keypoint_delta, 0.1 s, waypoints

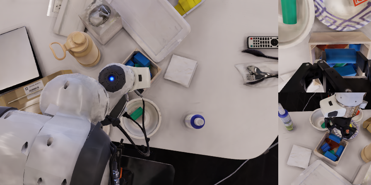R -34 1085 132, 10 99 10, -74 1 68, 58. Camera 1177, 0 100 8, 100 0 0

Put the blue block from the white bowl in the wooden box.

R503529508469500531527499475
